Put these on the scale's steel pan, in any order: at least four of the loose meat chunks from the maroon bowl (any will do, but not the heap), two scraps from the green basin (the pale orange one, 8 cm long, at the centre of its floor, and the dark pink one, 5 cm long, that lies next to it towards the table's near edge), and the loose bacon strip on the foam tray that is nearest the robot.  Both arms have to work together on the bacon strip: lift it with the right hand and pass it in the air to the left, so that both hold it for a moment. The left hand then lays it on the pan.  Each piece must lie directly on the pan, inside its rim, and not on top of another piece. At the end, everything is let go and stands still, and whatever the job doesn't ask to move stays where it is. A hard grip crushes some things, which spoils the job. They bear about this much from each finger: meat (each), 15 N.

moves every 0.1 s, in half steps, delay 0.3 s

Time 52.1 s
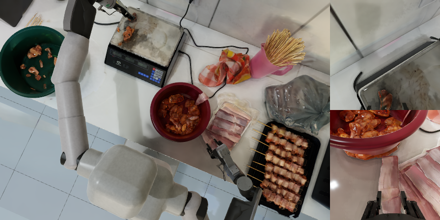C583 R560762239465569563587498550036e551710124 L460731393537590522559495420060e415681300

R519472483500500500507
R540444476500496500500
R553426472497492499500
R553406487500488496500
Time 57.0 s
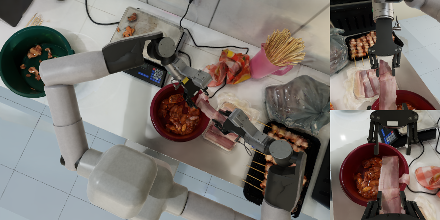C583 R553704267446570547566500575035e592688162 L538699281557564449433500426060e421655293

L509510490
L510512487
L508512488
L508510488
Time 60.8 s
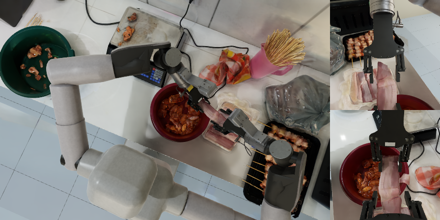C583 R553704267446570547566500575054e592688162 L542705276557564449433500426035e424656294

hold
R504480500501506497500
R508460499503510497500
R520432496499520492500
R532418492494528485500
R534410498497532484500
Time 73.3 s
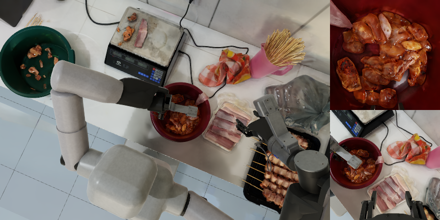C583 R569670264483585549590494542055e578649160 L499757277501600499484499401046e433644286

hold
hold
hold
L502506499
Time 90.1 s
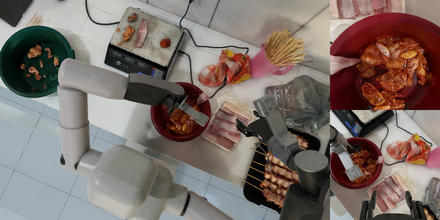C583 R569670264483585549590494542055e578649160 L515741284510599505450510414061e433649289

L491472563497474493500e481476482
L489482564497476493500e488472479
L486484576498478496500
L482490578496476495500
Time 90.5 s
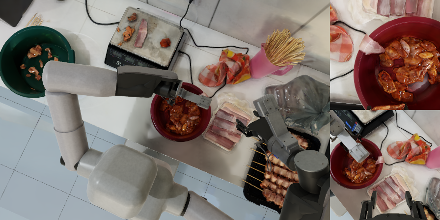C583 R569670264483585549590494542055e578649160 L514733296515599507470512405061e427644286

L491492548498484495500
L490498546496486495500e500490491
L488498558494484496500e505492491
L479494581497478497500
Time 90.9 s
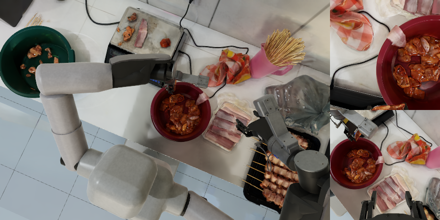C583 R569670264483585549590494542055e578649160 L512730308517598509482512402061e426641285

L489496549497486497500
L488500547496486495500
L488500558495482493500
L481498576495478493500
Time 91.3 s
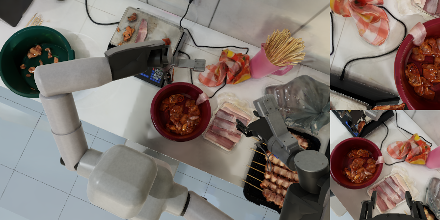C583 R569670264483585549590494542055e578649160 L509730319518598508494509401061e425641285

L490500546496486495500
L491500548496486495500
L488498558495484493500
L481498576497478493500
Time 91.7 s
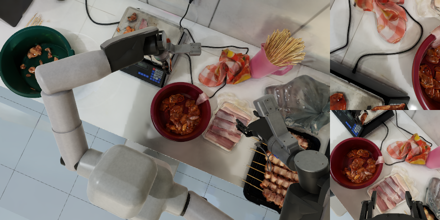C583 R569670264483585549590494542055e578649160 L506730330521598507505506400061e425644287

L488500547498486495500e495526518
L490500546496486495500e497528517
L491498554494484492500
L485498575497480493500
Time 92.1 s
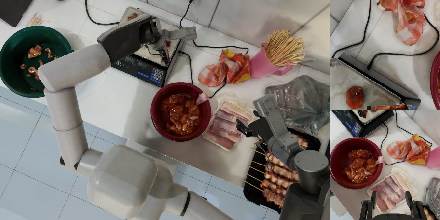C583 R569670264483585549590494542055e578649160 L503730343523597508518504402061e425648290

L490500546498486495500
L490500546498486495500
L488498558497484493500
L481498576497480493500
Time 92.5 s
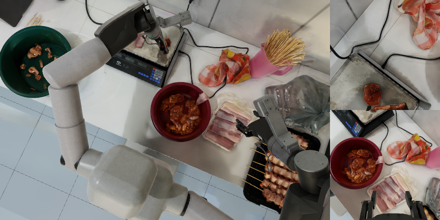C583 R569670264483585549590494542055e578649160 L501729353526596508527501404061e426653292

L488502547498486496500
L489504549500486496500e513536514
L490504557497484493500e524548515
L489506564496482491500
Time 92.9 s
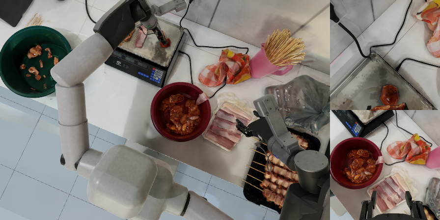C583 R569670264483585549590494542055e578649160 L499729364529595509537497407061e430658294

L496506539500488496500
L496518526501492497500
L497526519498494496500
L496530519498494496500
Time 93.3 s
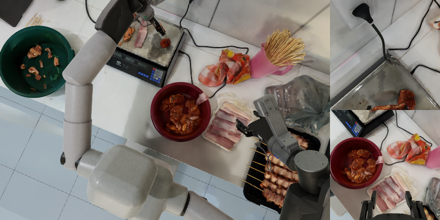C583 R569670264483585549590494542055e578649160 L496730375532594512547495412061e435665297

L498524516
L499516512499498498500
L500516504
L498516501
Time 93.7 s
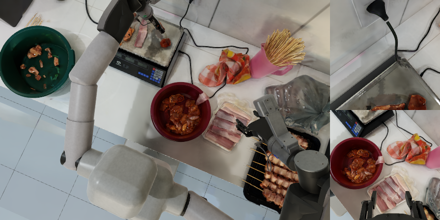C583 R569670264483585549590494542055e578649160 L496735379533594513550494414060e437670298

L501516497
L501516497
L503516497
L502512499
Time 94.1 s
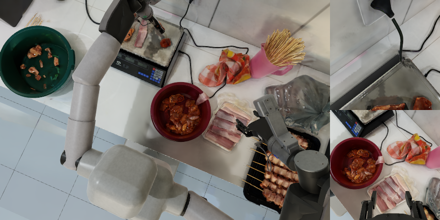C583 R569670264483585549590494542055e578649160 L495738380532594514551495414060e438673298

L502506499497500499514
L502502499499498498510
L500500500500498500507e491504504
L501498497
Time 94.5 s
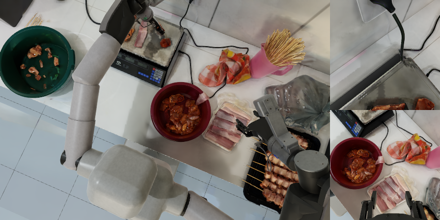C583 R569670264483585549590494542055e578649160 L495740380533594513551494414062e438674298

L507496497
hold
hold
hold
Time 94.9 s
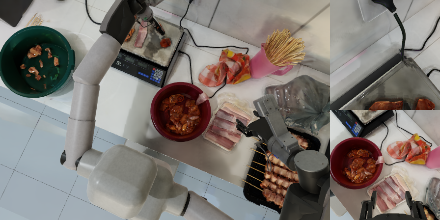C583 R569670264483585549590494542055e578649160 L495740380532594513551494414069e438675299

hold
hold
hold
hold
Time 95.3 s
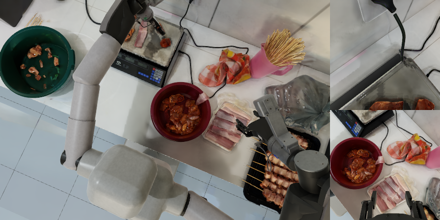C583 R569670264483585549590494542055e578649160 L495740380532594513551494414069e438675299

L501480497
L501458497
L510446478503516501500
L516448458502528505500
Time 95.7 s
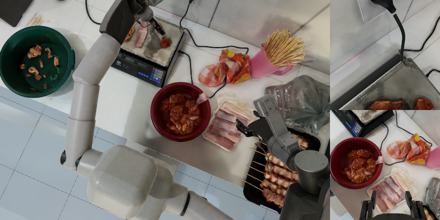C583 R569670264483585549590494542055e578649160 L495740380533594513551494414069e437674298

L522470440501534508495
L524488437503536507495
L524500430503538507495
L523498433503538507495
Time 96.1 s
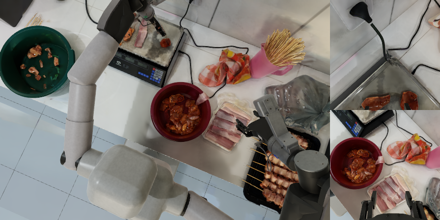C583 R569670264483585549590494542055e578649160 L498730372532594508537495407068e435667297

L523498433505538507495
L523498433505538507495
L523498433505538507495
L525498432505538507495
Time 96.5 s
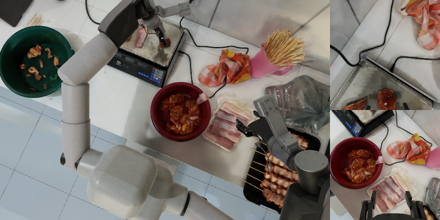C583 R569670264483585549590494542055e578649160 L503731360529596503515498401062e432661295

L524500430505538507495
L524498430507538506495
L525498432507538506495
L526498431506538504495
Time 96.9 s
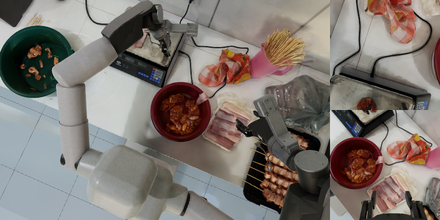C583 R569670264483585549590494542055e578649160 L508731345524597498485502401055e430655293

L526500431506538504495
L526500431508538503495
L526498431508540503495
L526498431508540503495
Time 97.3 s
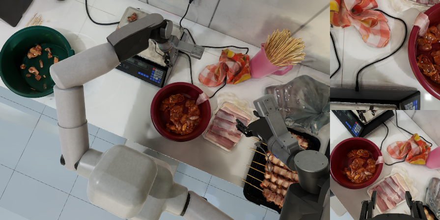C583 R569670264483585549590494542055e578649160 L512731333521598497462505408050e431652291

L525498432508538503495
L526498431507538501495
L525500434509538500495
L525502434509538500495
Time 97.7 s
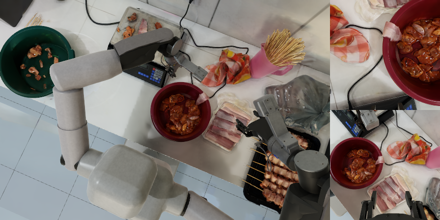C583 R569670264483585549590494542055e578649160 L517731318518598497436509424043e432648289

L523504439507538501495
L523506444504538500495
L520512452505538502495e527488486
L518516457505540502495e528490485
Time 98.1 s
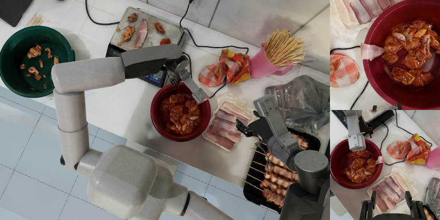C583 R569670264483585549590494542055e578649160 L522732305516599498418512444037e435645286

L512522468504538505500
L511526475504536505500
L511532480502536505500
L512534482502538505500
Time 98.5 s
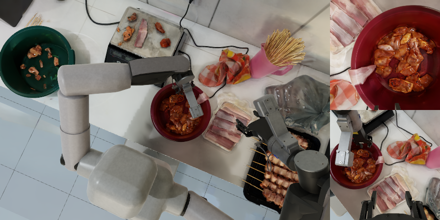C583 R569670264483585549590494542055e578649160 L526734297514599496405513470031e440645285

L511536486502538505500
L510536487503536507500
L509536490503536507500
L510536487502536505500
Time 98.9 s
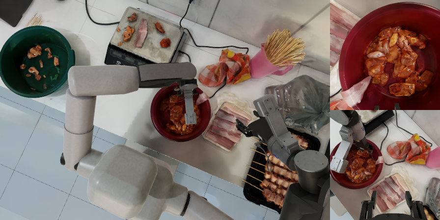C583 R569670264483585549590494542055e578649160 L528740293510599495401510494031e445647285

L510536487504536505500
L510536487504536505500
L510536487504534505500
L509532490504530505500
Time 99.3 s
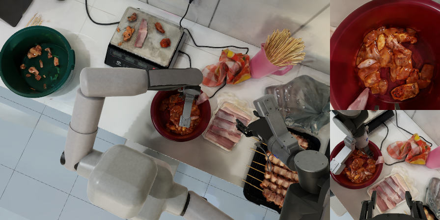C583 R569670264483585549590494542055e578649160 L530747291504600497403505524031e452652285

L507524490503522503500
L507520495503512501500e505524511
L504518498e498526516
L504518494497502499500
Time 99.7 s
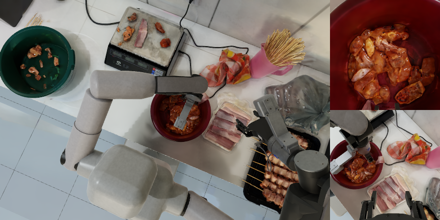C583 R569670264483585549590494542055e578649160 L531753289501600499410501544031e456655284

L501516497497504499500
L502514499500504500500
L503514501
L502512499e500516509
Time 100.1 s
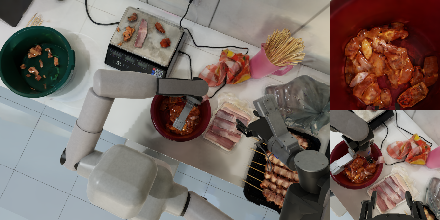C583 R569670264483585549590494542055e578649160 L531756288501600500412501547031e457658286

L500506500e497514508
hold
hold
hold
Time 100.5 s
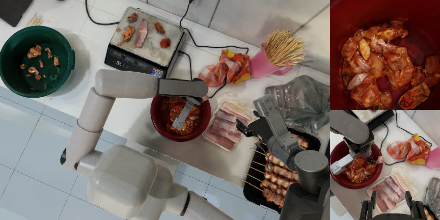C583 R569670264483585549590494542055e578649160 L531759288500600501412500548031e458660286

hold
L499506498
L497512499
L497516497
L495518498
L495514498
L497514499e496518511
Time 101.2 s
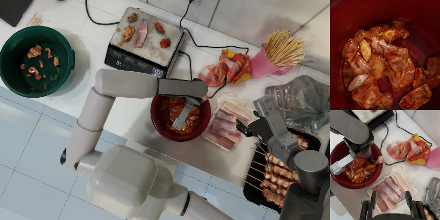C583 R569670264483585549590494542055e578649160 L532760288501600500412501548031e457662287

L498516501e496522511
L500516496
L502514499
L502516499
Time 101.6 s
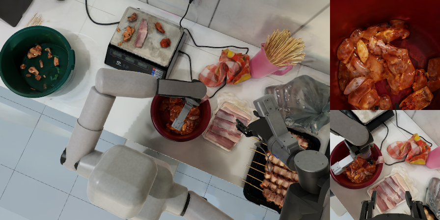C583 R569670264483585549590494542055e578649160 L531763288500600501412500548031e457663288

L500516500
L498512501
L500510500e499516507
L500512500e497518508
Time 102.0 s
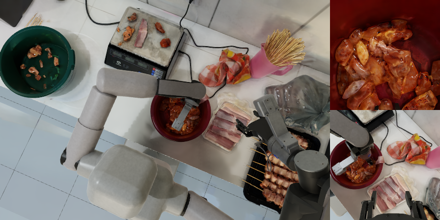C583 R569670264483585549590494542055e578649160 L531765288501600500412501548031e457666289

L502512499
L500500500
L500500500
hold
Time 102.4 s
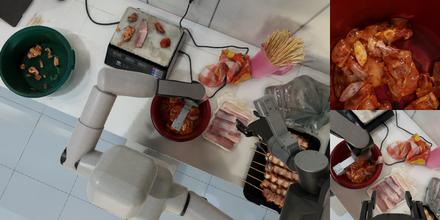C583 R569670264483585549590494542055e578649160 L531767288501600500412500548031e457668290

hold
L500500500500500500495
L500500500500500500495
L500500500500500500495
L500500500500500500495
L500500500500500500495
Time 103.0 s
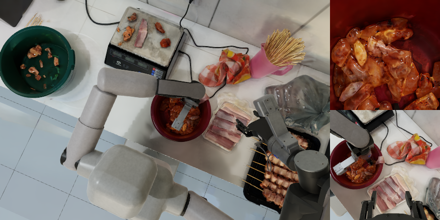C583 R569670264483585549590494542055e578649160 L531767288500600500412500548028e457668290

L500500500500500500495
L500500500500500500495
L500500500500500500495
L500500500500500500495
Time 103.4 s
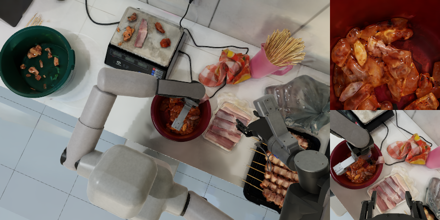C583 R569670264483585549590494542055e578649160 L531767288500600500412500548022e457668290

L500476500500500500495
L500454500500500500507
L491422510501492497500
L480404515500482496500
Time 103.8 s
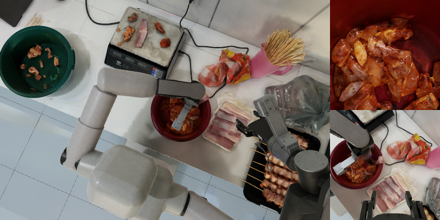C583 R569670264483585549590494542055e578649160 L531767288500600500412500548021e456667290

L470392526499474494500
L463390530499468494500e439418481
L462406537499464494500e443420475
L460420548503462497500
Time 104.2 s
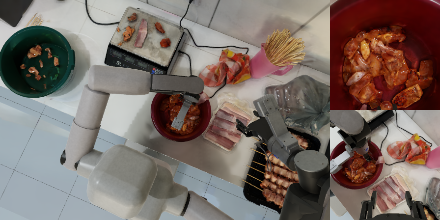C583 R569670264483585549590494542055e578649160 L527749290502600498407502537021e449658289

L461446550501460497500
L466462548501462497500
L468480547499462498500e480466480
L471488548497462499500e488468479
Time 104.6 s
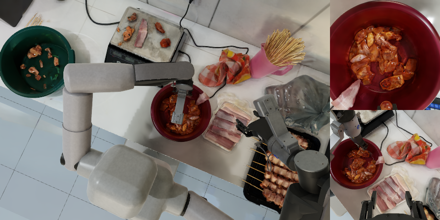C583 R569670264483585549590494542055e578649160 L520733297506600498401506511021e439647286

L467492558501460502500
L472496554501460502500
L473496552500460500500
L474496549497460499500
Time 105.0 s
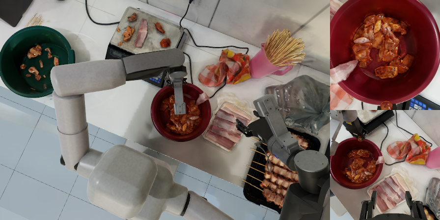C583 R569670264483585549590494542055e578649160 L515731305507600498401507487021e435643284

L473496552497460499500
L473498552500460500500
L472500550500460500500
L474500549497462499500
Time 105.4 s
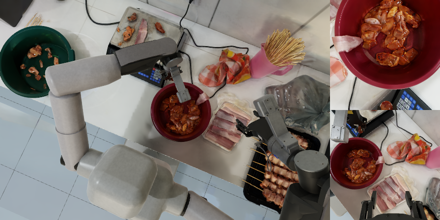C583 R569670264483585549590494542055e578649160 L510730315508600499409507460021e432643285

L473500552497462499500
L472502550497460499500
L472500550499460498500
L474500549499460498500
